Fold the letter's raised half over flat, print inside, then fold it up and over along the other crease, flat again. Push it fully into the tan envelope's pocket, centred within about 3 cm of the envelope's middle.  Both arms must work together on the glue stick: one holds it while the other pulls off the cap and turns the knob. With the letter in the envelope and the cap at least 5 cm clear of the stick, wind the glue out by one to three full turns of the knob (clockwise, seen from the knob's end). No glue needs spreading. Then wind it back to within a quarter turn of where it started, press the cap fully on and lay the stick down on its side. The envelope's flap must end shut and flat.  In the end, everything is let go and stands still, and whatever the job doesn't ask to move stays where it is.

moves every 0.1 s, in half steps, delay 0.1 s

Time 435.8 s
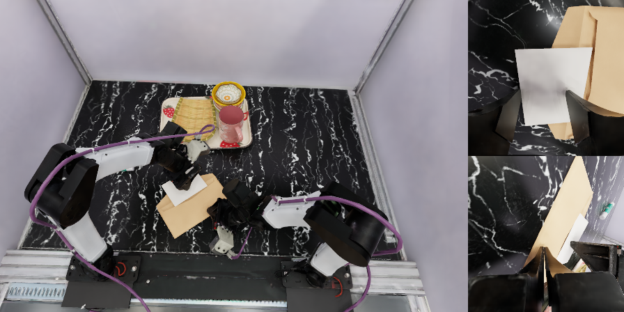C558 R482716326427568499432428514000 L461716354537591516560490421064

R502504498 L499498494
R502504498
R502504498
R502504498
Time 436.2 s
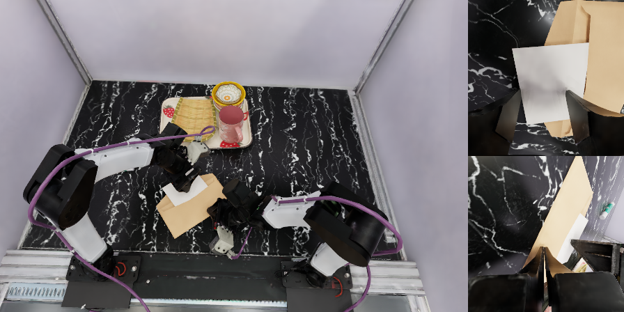C558 R482716326427568499432428514000 L461716352537592514560488421064

R502504498 L499498504
R502504498 L499498504
R502504498 L499498504
R502504498 L499498504
R502504498 L499498506
R502504498 L501498506
R502504498 L500498508
R502504498 L502498509
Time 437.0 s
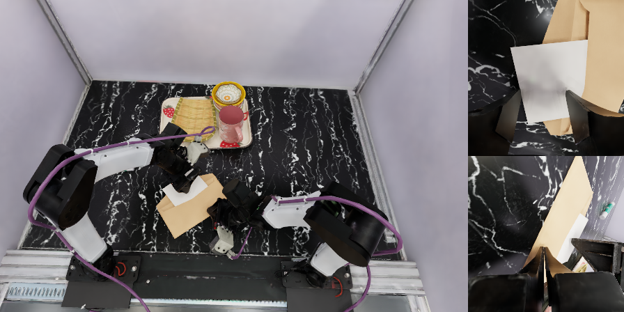C558 R482716326427568499432428514000 L460716351537592513560487421064

R502504498 L502498509
R502504498 L502498509
R502504498 L502494513
R502504498 L499488516
R502504498 L496478518
R502504498 L497470516
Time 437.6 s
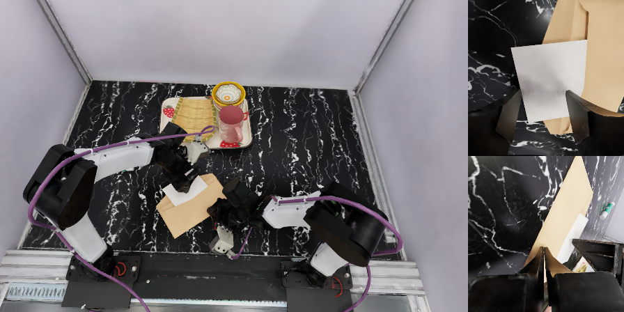C558 R482716326427568499432428514000 L461715352537592513560487421064

R502504498 L491470515500488500523
R502504498 L489468514496476501523
R502504498 L480478518487438506516
R502504498 L473484525480404510500
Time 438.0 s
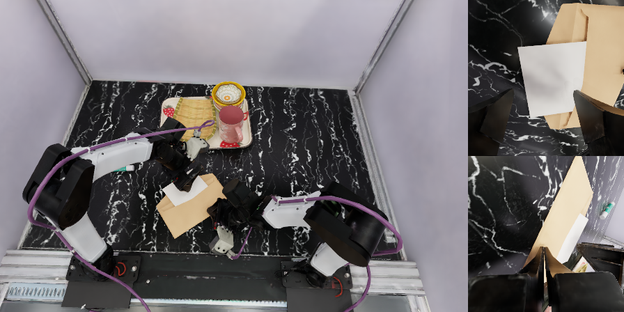C558 R482716326427568499432428514000 L460711353536592513565485426086

R502504498 L464498529475374515500
R502504498 L457510530467358520500
R502504498 L452520527463348523500
R502504498 L450520525463344523500
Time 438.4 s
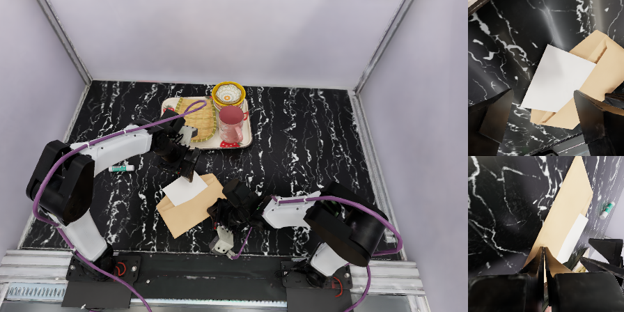C558 R482716326427568499432428514000 L457710358521596516596483477086

R502504498 L451516523465348524500
R502504498 L454514517467356524500
R502504498 L461516511476390520500
R502504498 L469522504482422517500
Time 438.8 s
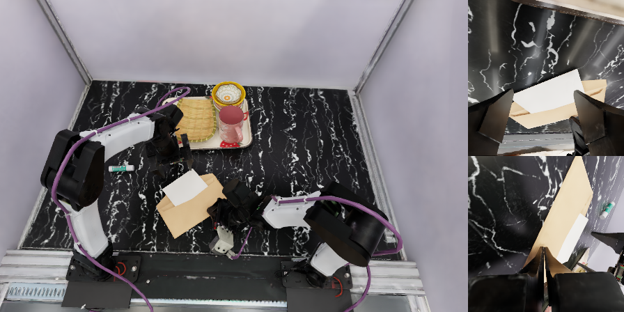C558 R482716326427568499432428515000 L453711362507599509593490536086

R502504498 L476532497489454514500
R502504498 L482540500493472513500
R502504498 L483542503498484512500
R502504498 L483540503500490510500
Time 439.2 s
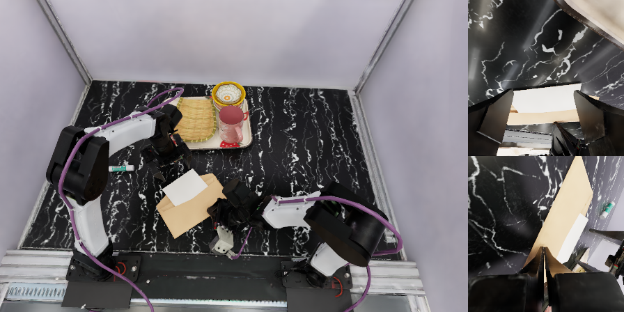C558 R482716326427568499432428515000 L452715361502600503582497557086

R502504498 L483532503502492509500
R502504498 L482528500502494509500
R502504498 L480524498500494510500
R502504498 L480522498500496510500
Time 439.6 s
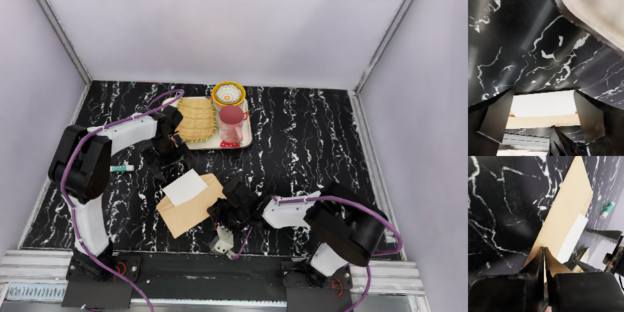C558 R482716326427568499432428515000 L453716362503600504581496558086

R502504498 L480522498500496510500
R502504498 L480522498500496510500
R502504498 L482520496500496510500
R502504498 L486514497499496506500
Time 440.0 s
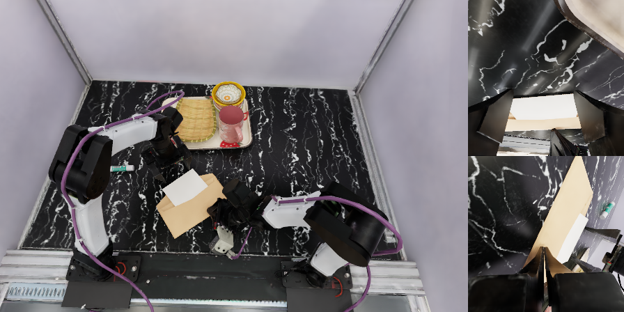C558 R482716326427568499432428515000 L451718362500600504581498559086

R502504498 L492506500
R502504498 L494504501
R502504498 L494504501
R502504498 L494504501
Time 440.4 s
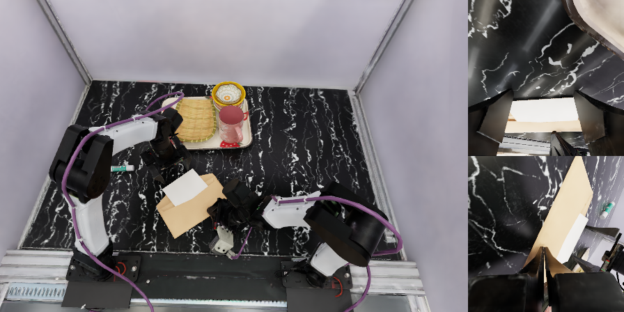C558 R482716326427568499432428515000 L451718362499600504580498560086

R502504498 L494504501
R502504498 L494504499
R502504498 L494504499
R502504498 L494504499
R502504498 L494504499
R502504498 L496504499
R502504498 L494504499
R502504498 L496502499
R502504498
R502504498 L501500496
R502504498 L504498493
R502504498 L512498482
R502504498 L518498471
R502504498 L524498462
R502504498 L528500452
R502504498 L530500451
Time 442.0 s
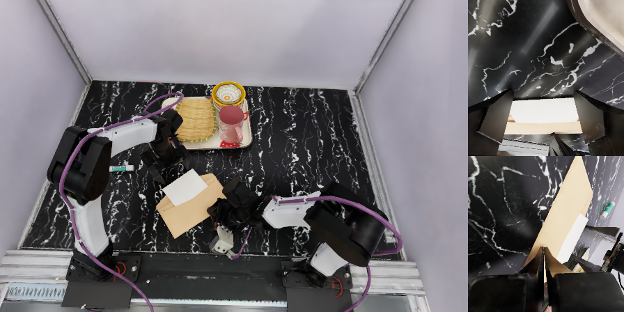C558 R482716326427568499432428515000 L451718361497600507579498561086

R502504498 L530500453494502499500
R502504498 L526500462493502496500
R502504498 L523500466491502496500
R502504498 L523500468491502494500
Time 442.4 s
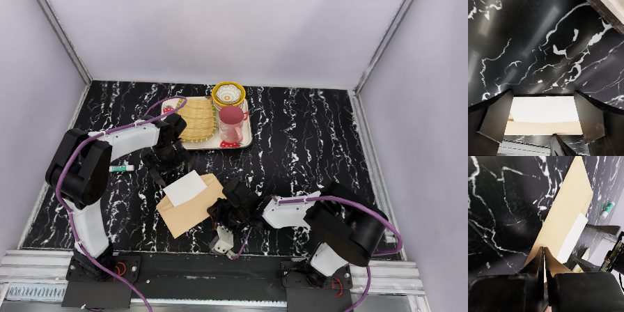C558 R482716326427568499432428515000 L452718359495600508579499561086

R502504498 L522500470491502494500
R502504498 L523500468491502494500
R502504498 L523500468491504494500
R502504498 L523500468491504494500
R502504498 L523500468491504494500
R502504498 L523500468491504494500
R502504498 L523500468491504494500
R502504498 L523500468491504494500
R502504498 L523500468491504494500
R502504498 L523500468491504494500
R502504498 L523500468491504494500
R502504498 L523498468491504494500
R502504498 L523498468491504494500
R502504498 L523498468491504494500
R502504498 L523496468491504494500
R502504498 L523496468491504494500
R502504498 L523496468491504494500
R502504498 L523496468491504494500
R502504498 L523496468491504494500
R502504498 L523496468491504494500
R502504498 L523496468491504494500
R502504498 L523496468491504494500
R502504498 L523496468491504494500
R502504498 L523496468491504494500
R502504498 L523496468491504494500
R502504498 L523496468491504494500
R502504498 L523496468491504494500
R502504498 L523496468491504494500
R502504498 L523496468491504494500
R502504498 L523496468491504494500
R502504498 L523496468491504494500
R502504498 L523496468491504494500
R502504498 L523496468491504494500
R502504498 L523496468491504494493
R502504498 L523498468491504494493
R502504498 L523498468491504494491
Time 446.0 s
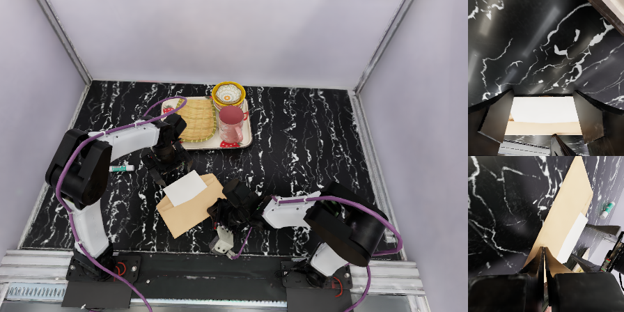C558 R482716326427568499432428515000 L452718359495600508578499562082

R502504498 L524498470491504494495
R502504498 L522498474491504494492
R502504498 L519496477491504494495
R502504498 L517496477491504494495
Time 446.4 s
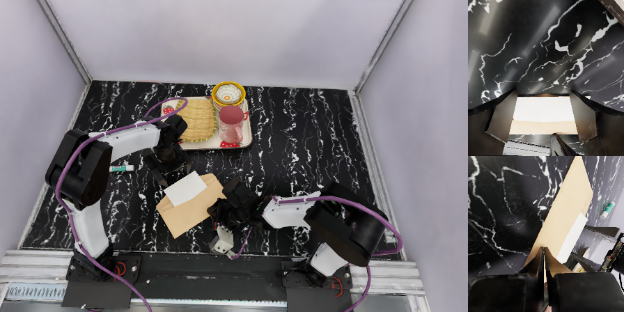C558 R482716326427568499432428515000 L453718358495600507579499562073

R502504498 L514496482495504495500
R502504498 L509496487495502495500
R502504498 L508496489495502497500
R502504498 L509496487495502497500
R502504498 L508496489
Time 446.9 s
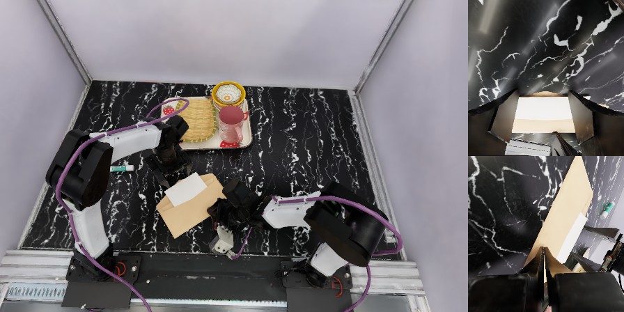C558 R482716326427568499432428515000 L454718356496600506579499561070

R502504498 L505496493
R502504498 L505496495
R502504498 L505496495
R502504498 L505496497
R502504498 L503496496
R502504498 L503496496
R502504498 L503496496
R502504498 L503496496
R502504498 L503496496
L502496498
L502496498
L502496498
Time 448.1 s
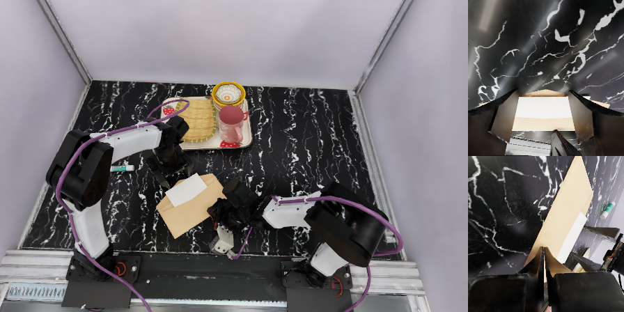C558 R482716326427569499432428515000 L454718356497600505579499561070

L502496498
hold
hold
hold
hold
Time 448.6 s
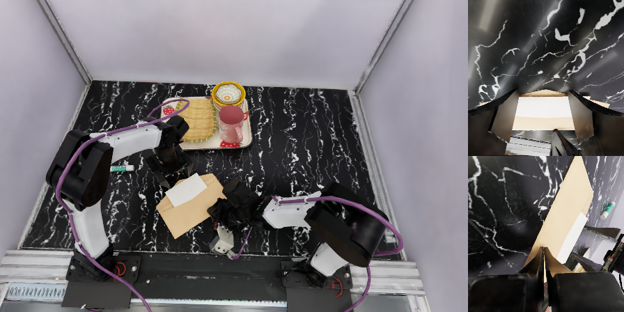C558 R482716326427569499432428515000 L454718356497600505579500561070

hold
L500496502
L499490506
L496480507
L494472511
L492468511
L487468524510500502500
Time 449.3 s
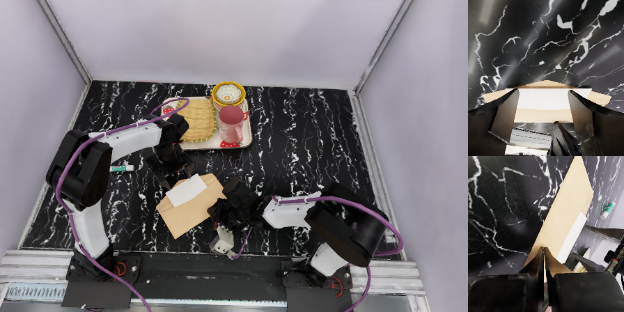C558 R482716326427569499432428515000 L455715353499600498580502560070

L486474532515498505500
L485480536517498505500
L486484542520498504460
L487486546522498504460
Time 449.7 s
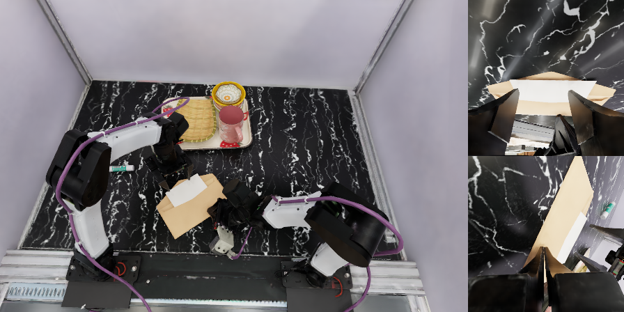C558 R482716326427569499432428515000 L455713351499600495580504560064

L486490550522496504460
L486494552522496504486
L486496552522496504491
L484502552522496504500
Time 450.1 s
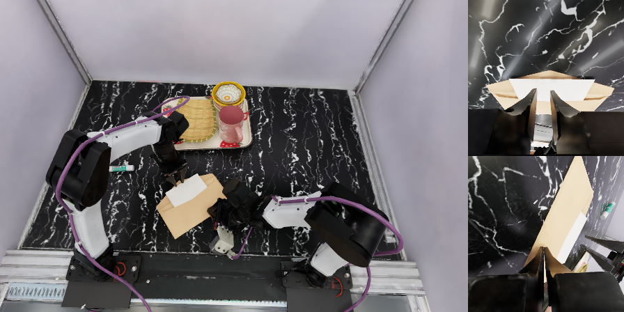C558 R482716326427569499432428515000 L455713352499600496580503560018

L484514550522496504500
L484528550522496504500
L484534548519496506500
L481542543517496505500
L480540541517496507500
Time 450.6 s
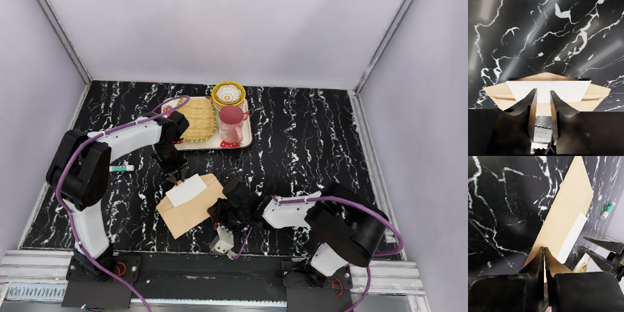C558 R482716326427569499432428515000 L456714353500600497580501560018

L478534537517496507500
L480526539517496507500
L480522539517496507500
L478520538517496507500
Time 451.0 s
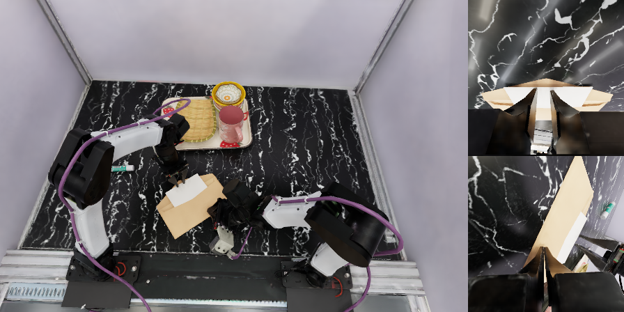C558 R482716326427569499432428515000 L456716353500600497580501560018

L478520538515496507500
L478520537515496507500
L481518533513496507500
L482512529513496507500
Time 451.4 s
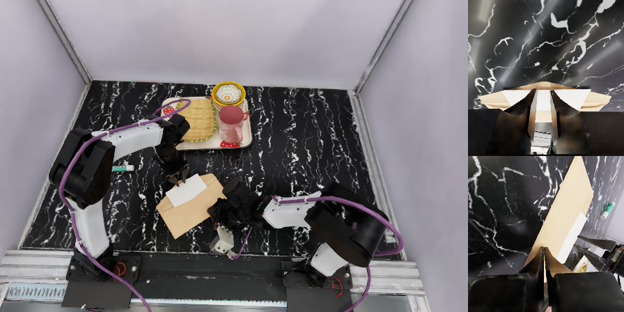C558 R482716326427569499432428515000 L456717354501600499580500559018

L483508525511496506500
L485508524511496506500
L485508524511498506500
L485508524511498506500
L486508522511498506500
L486508522511496506500
L485508524511496506500
L485508524511496506500
L486508522509496506500
L486508522509496506500
L486508522511496506500
L486502522511496506500
L486496522511496506500
L486490522509496506500
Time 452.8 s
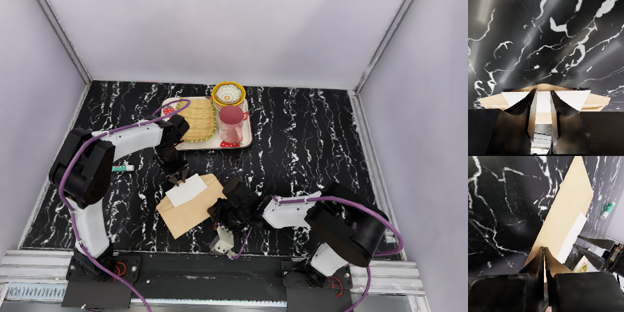C558 R482716326427569499432428515000 L456717354501600499580500560018

L486484522509496506500
L486482522509496506500
L486482522509496506500
L486482522509496506500
L488484520509498506500
L488484520509498506500
L491484516509498506500
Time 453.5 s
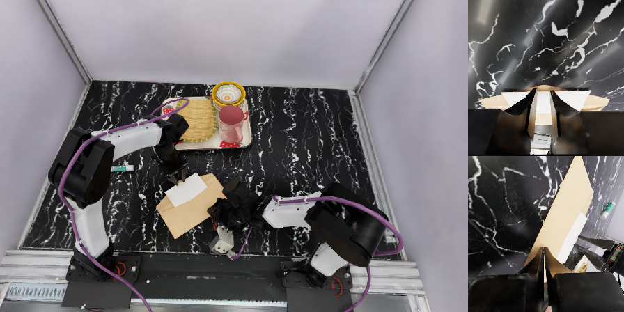C558 R482716326427569499432428515000 L455717356499600501580500560018

L496484511505498503500
L507484504
L515484497501500494500
L516488493499500494500
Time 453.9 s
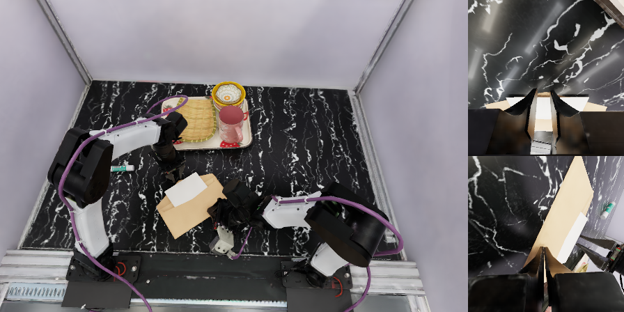C558 R482716326427569499432428515000 L452717358495600505579501561018

L514492491497502493500
L510496490497500493500
L508500491495500495500
L505500493
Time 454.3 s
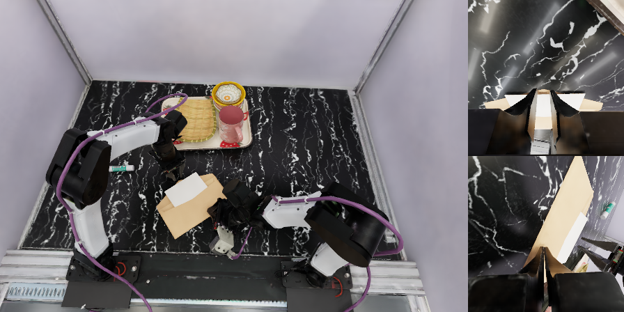C558 R482716326427569499432428515000 L453715358496600506579499561018

L503502495
L503502496
hold
hold
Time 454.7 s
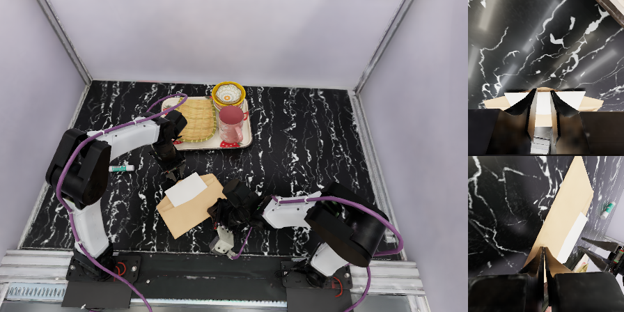C558 R482716326427569499432428515000 L454715358498600504579499561018

hold
L500506500500500500493
L500510500500500500493
L500514500500500500495
L500518498
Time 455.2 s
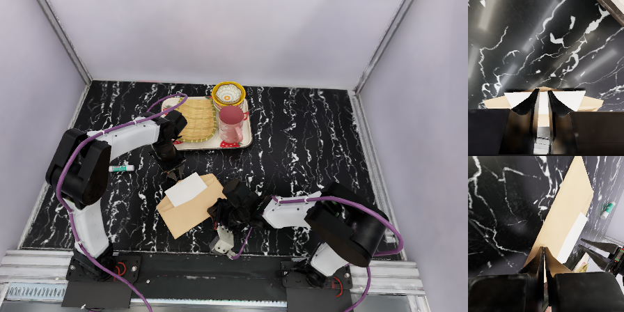C558 R482716326427569499432428515000 L454715358498600504579499561012

L499520496
L499524496
L499524496
L497522493
L497522493
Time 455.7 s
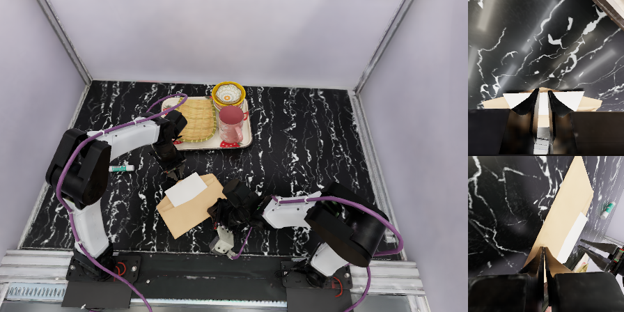C558 R482716326427569499432428515000 L454715358498600505579498561012

L497522493
L498522491
L497520493
L497516495
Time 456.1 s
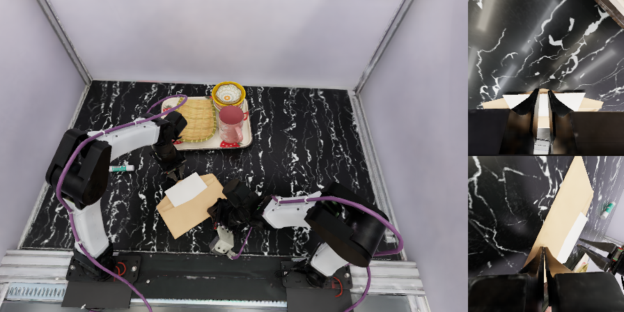C558 R482716326427569499432428515000 L453716358498600505579499561012

L500512498
L500508498
hold
hold
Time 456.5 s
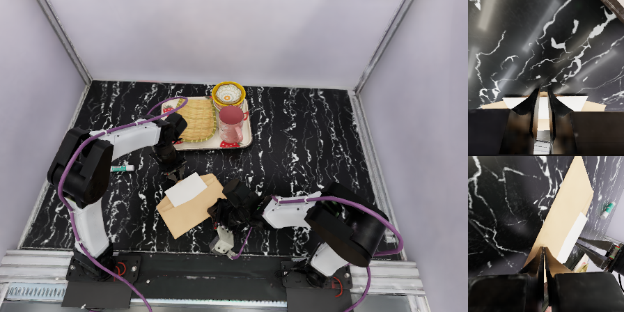C558 R482716326427569499432428515000 L453718357498600504579499561012

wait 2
L503502495
L506500489
L514500480
L520500471
L526500460500500502505
L534500452498502500505
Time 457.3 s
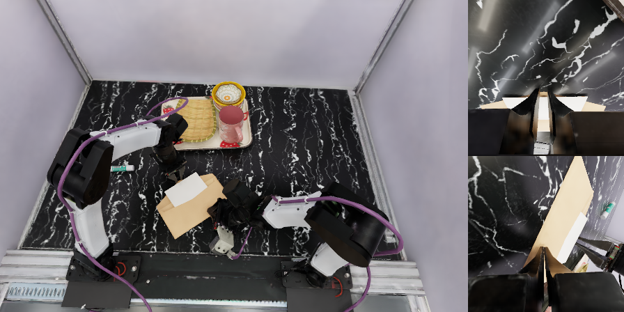C558 R482716326427569499432428515000 L454718357497600506578499562012

L537500446496502497506
L533500447
L529500449494500499505
L527500448494500501500
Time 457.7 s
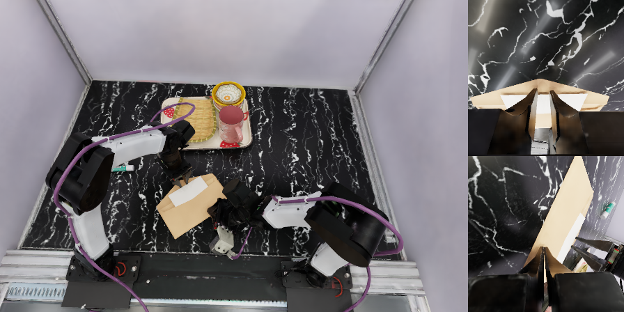C558 R482716326427569499432428515000 L459717352497600507579498561019

L525500448492500500507
L521502447492500500505
L516502452492500500500
L511502457492500500500
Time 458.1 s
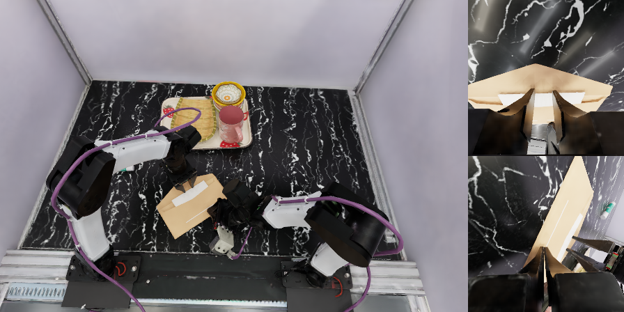C558 R482716326427569499432428515000 L463717348498600508579497561025

L505502466492500500500
L500502469492502500500
L499502473492502500500
L499502473492502500500
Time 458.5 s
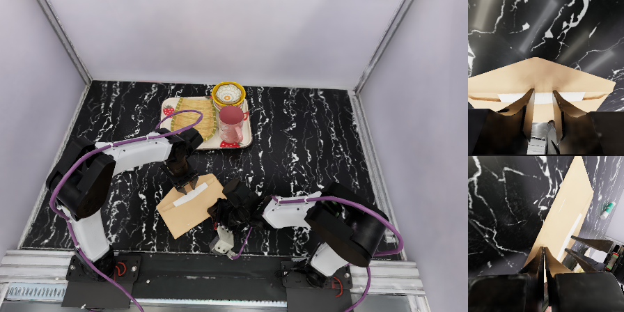C558 R482716326427569499432428515000 L464717347498600507578497562025

L499502473492502500500
L499502473492502500500
L499502473492502500500
L499502473492502500500
L499502473492502500500
L499502473492502500500
L499502473492502500500
L499502473492502500500
L499502473492502500500
L496498481492502500500
L492494488494504501500
L489492496494504501500
L483490505494504501500
L480490510494502501500
L479490514494504501500
L479490514496504501500
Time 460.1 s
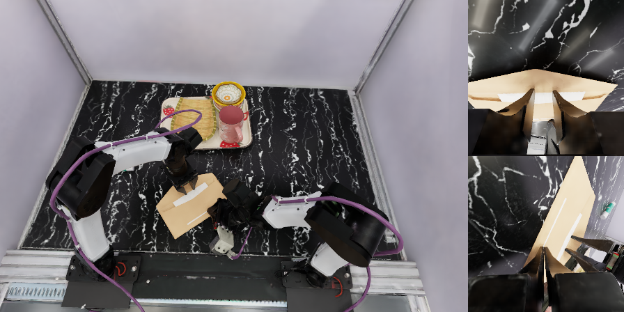C558 R482716326427569499432428515000 L464717347500600505578497562025

L481488513
L483488513
L488486510
L490486510
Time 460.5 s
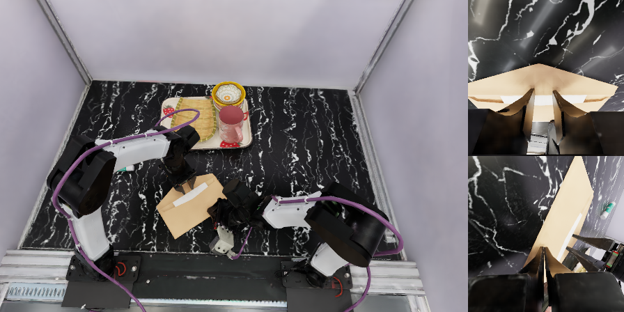C558 R482716326427569499432428515000 L463717347499600503578498562025

L490486510
L492486511
L496488511
L496492507
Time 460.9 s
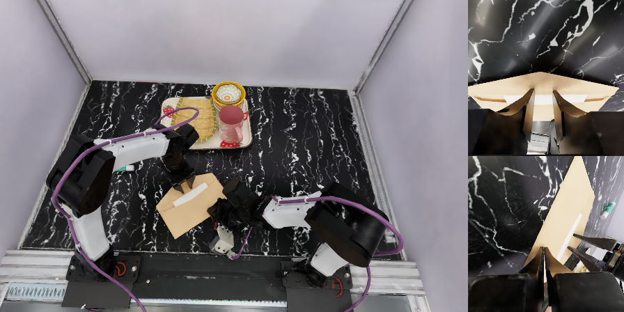C558 R482716326427569499432428515000 L462716348499600503579499561025

L497494504
L500496502
L500496502
L502496502
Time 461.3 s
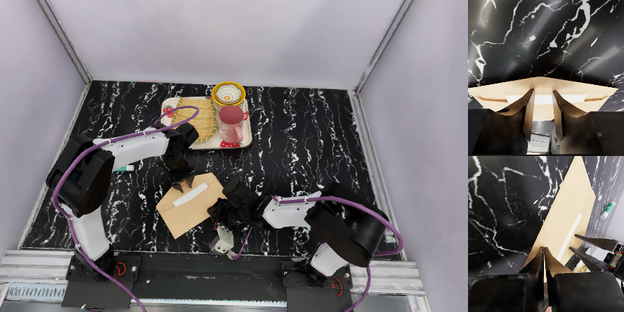C558 R482716326427569499432428515000 L461716348498600503580499560025

L502496502
L502496502
L502496502
L502496502
L502496502
L502496502
L502498502
L504500503502500500505
L506504501502500500505
L506508499
L509512498
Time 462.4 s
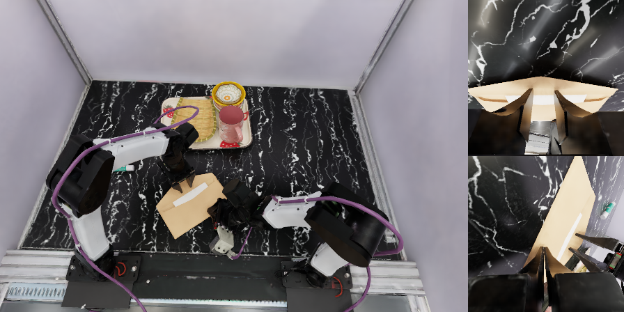C558 R482716326427569499432428515000 L461716349498600504580500560030

L507512497
L507512497
L507512493
L511512488
L516512481498498500494
L522512472498498500494
L525512464498500500491
L526512460498500500495
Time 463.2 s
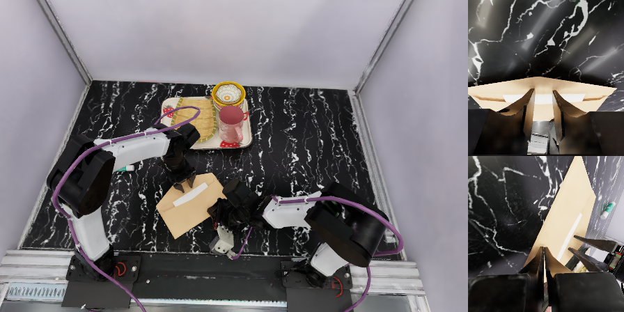C558 R482716326427569499432428515000 L463716348498600504579499561023

L519512465498500500493
L511512474
L506512481498498500493
L504512482498498502495
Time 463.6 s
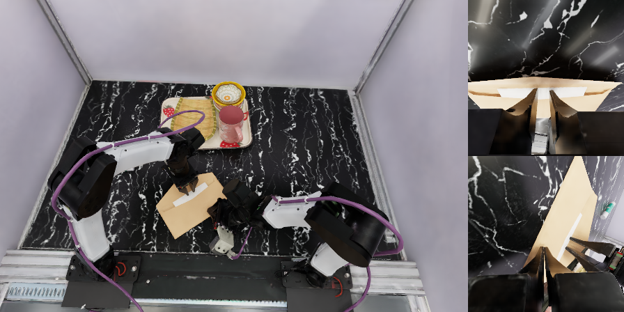C558 R482716326427569499432428515000 L465716345498600504580499560016

L504512482
L504512482
L501510484
L502506490
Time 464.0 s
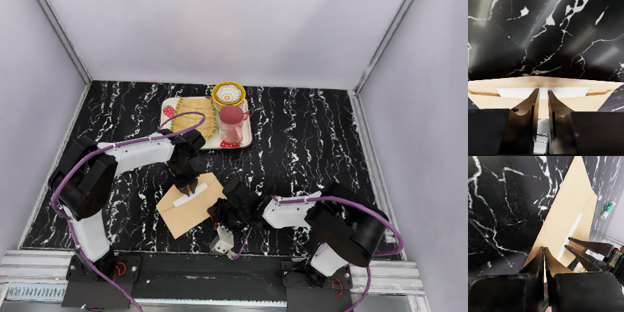C558 R482716326427569499432428515000 L465717344498600504579499561012

L499506494
L499504496
L499504496
L499504496
L499504496
L499504496
L499504496
L499504496
L499504496
L499504496
L499504496
L499504496
L499504496
L499504496
L499504496
L499498496
L499492496
L494478499498500500506
L489466504500500500506
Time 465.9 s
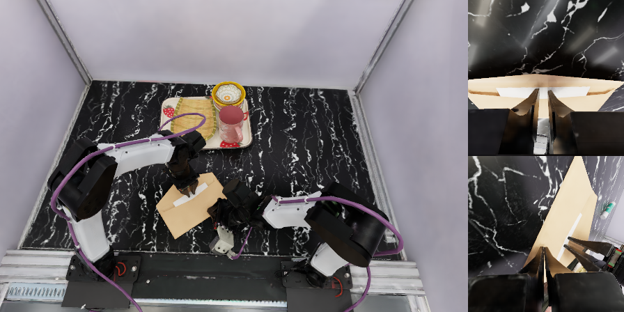C558 R482716326427569499432428515000 L466717344498600504579499561013

L479450512500500500487
L471436523502500498483
L467420542505500497490
L465410562511500496500
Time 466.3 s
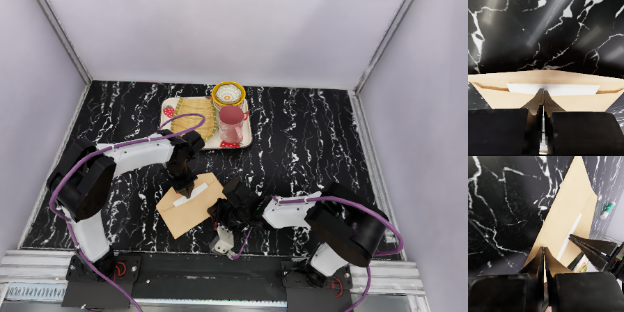C558 R482716326427569499432428515000 L463715342495600500579504561000

L460418578513500494500
L451434580513502496500
L445454581510504500500
L442466584510504500500
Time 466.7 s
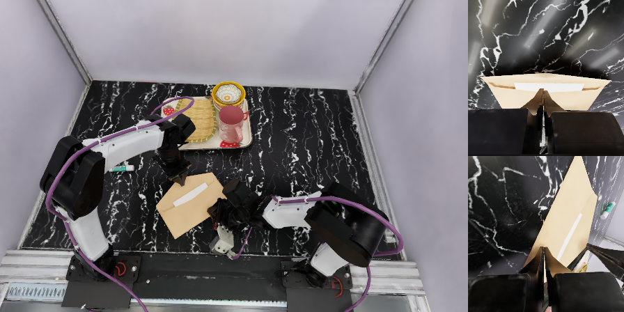C558 R482716326427569499432428515000 L457707351497600503578501562000

L456478569510504502500
L467488553507504504500
L481508535505504503500
L489522533508504502500
